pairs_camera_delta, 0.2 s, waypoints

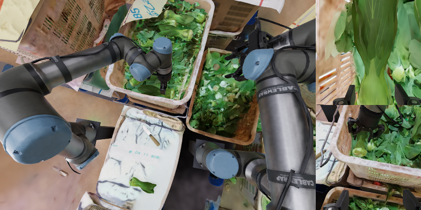R 287 -156 590, -50 11 86, 9 -98 18, 76. L 38 -95 827, 5 44 90, 15 -89 43, 58. Camera 1543, -9 -18 -98

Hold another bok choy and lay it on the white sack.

R: position x=+0 y=+0 z=+0 grip=+1 | L: position x=+1 y=+11 z=+21 rotation rx=-0.1 ry=+0.0 rz=-0.1 grip=-1
